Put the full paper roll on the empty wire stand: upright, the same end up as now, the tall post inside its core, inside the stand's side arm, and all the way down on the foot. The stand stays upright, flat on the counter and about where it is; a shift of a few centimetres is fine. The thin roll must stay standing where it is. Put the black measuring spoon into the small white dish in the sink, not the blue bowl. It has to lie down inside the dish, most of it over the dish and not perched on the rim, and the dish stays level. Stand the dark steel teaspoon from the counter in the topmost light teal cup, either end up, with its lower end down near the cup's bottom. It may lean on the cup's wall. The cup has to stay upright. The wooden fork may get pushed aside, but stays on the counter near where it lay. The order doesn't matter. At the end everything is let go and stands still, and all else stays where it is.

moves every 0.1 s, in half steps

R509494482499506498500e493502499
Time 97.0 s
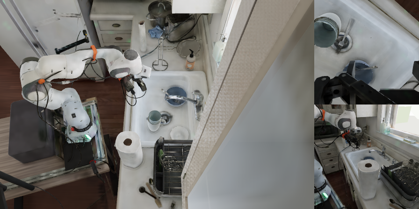C559 R467797468505599516444490582084e353710416

R528480432500520491500e477506498
R554458354498544483500e450512499
R568432263496570471500e417524504
R544440300496558475500e423522503
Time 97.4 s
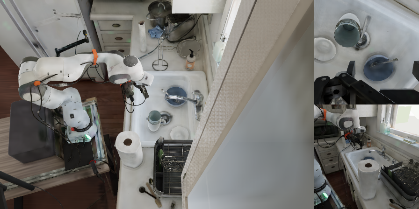C559 R476793449515598514460494592084e349711416

R523426257495570469500e400532515
R492414219493586463500e384544532
R485434276494570470500e405536530
R448424244493580468500e396548551
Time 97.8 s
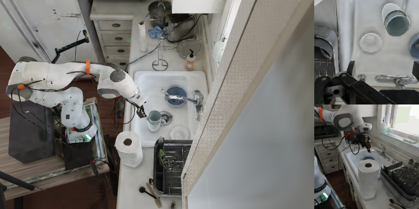C559 R478782411533594502495499600084e337715420

R413418232491586464500e394556569
R425438294492568471500e418546560
R396436290491570469500e419552575
R382438311491570469500e427556582
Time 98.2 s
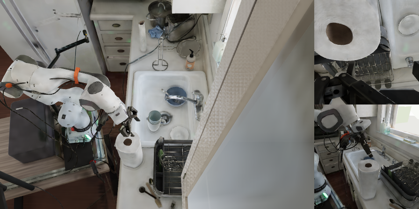C559 R467771376544588484532501595084e326720428

R375442324489568470500e438554585
R393456368491552478500e452546574
R431476430493532486500e468532548
R467490474495518491500
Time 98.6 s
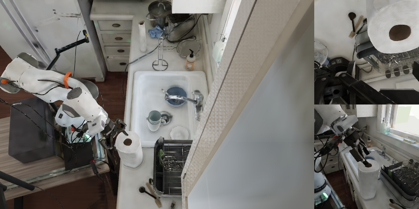C559 R453764357547583470553500585084e320726437

R489500492497510495500
R496502496496506497500
R496502496
R495500494
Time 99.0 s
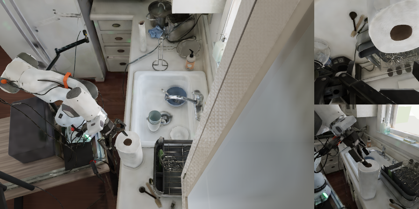C559 R453765357548582469555500583084e319727438

R494498496
R494498496
R495498498
hold
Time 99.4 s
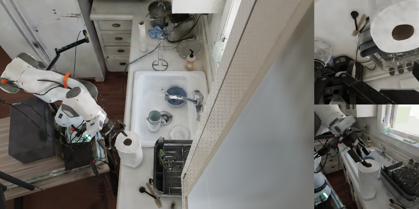C559 R452764356548582468556500583084e319727438

hold
hold
hold
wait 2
R504522498
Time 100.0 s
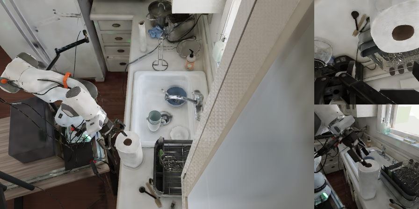C559 R452765356548582467556500583084e319727439

R507546496
R511568495503500501491
R512580494503500501491
R510578493503500501494
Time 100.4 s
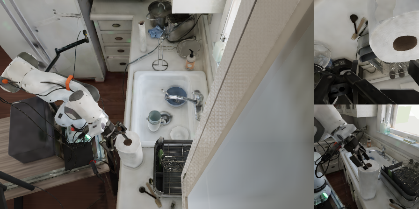C559 R453773357548582467556500583075e320727439

R507570492
R504566491
R503562492
R501544493
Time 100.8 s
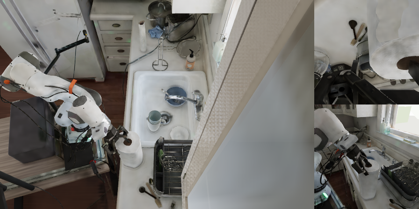C559 R453783356548582468556500583075e321725439

R501526493
R501512493
R501504493
R501502493500500500460
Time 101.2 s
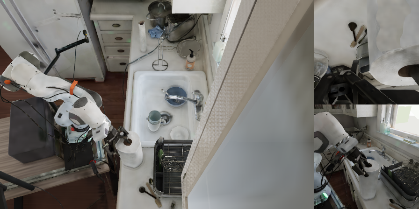C559 R453785356548582468556500583073e322725439

R501502493500500500460
R502502495500500500460
R503502496500500500460
R504502498501500502460
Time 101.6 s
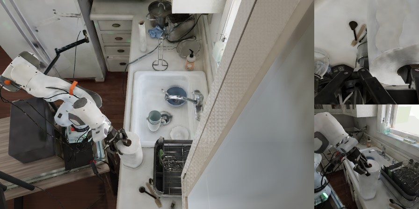C559 R454784356548581467556500583045e322725439

R502504499501500502460
R502504499501500502460
R502504499501500502460
R500504500
R500504500
R500504500
R500504500
R501476502
R502450504
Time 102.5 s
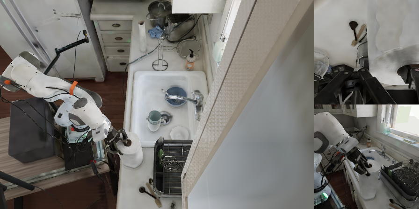C559 R454784355548582467556500583045e322725438

R504412516
R508374529
R517354561500490496490
R522350592503480492490
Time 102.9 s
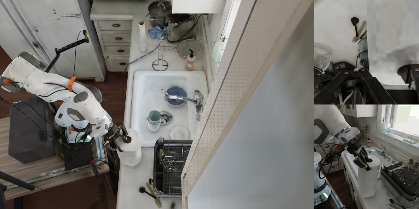C559 R455773358545583467555503583044e321725437

R516386584504482491490
R512410590504480491490
R510428591503480492490
R513434601503478492490
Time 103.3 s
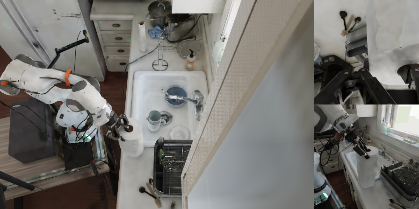C559 R458763368549582471549501587044e318727435

R513432610503476492490
R513430614504476491490
R511430614504476491490
R511430614504474491490
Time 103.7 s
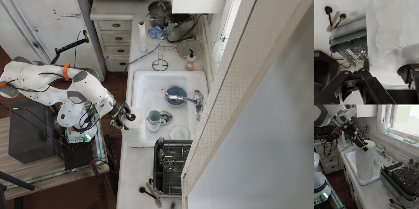C559 R462758381552582476540500591044e315729432

R510430612503474492490
R510432612503476492490
R510432612503476492490
R508432613505476493490
